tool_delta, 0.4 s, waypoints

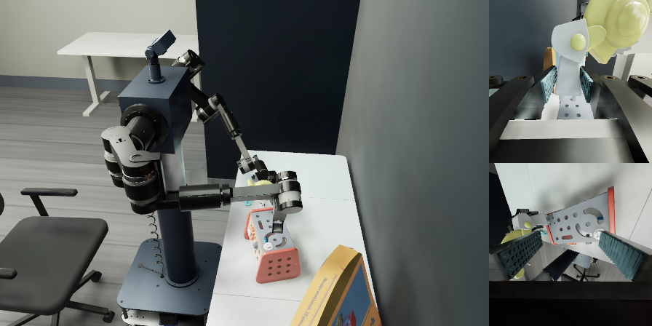R 113 916 999, 0 87 50, -7 49 -87, 83. L 132 977 1163, 20 -10 -97, -98 -3 -20, 35. Camera 1198, 0 56 83, 100 0 0

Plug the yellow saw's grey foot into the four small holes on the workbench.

R500500500500500500501 L499508501499501502487
